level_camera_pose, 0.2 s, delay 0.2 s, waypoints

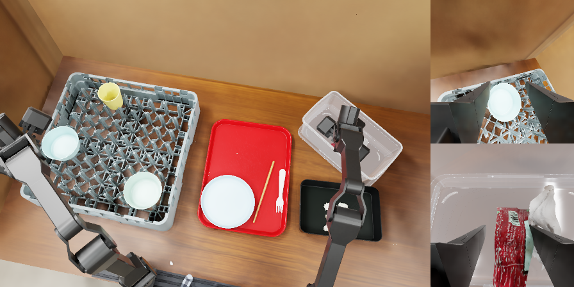R 463 1117 486, 35 87 35, 70 1 -72, 61. L -538 853 383, -51 65 56, 49 -32 81, 50. Camera 1158, 0 92 39, 100 0 0
R616779372535587535570501428061 L366713346449565556549468581050

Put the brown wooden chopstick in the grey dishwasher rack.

R616772371535587535569501428066 L365713346449565556549469581050
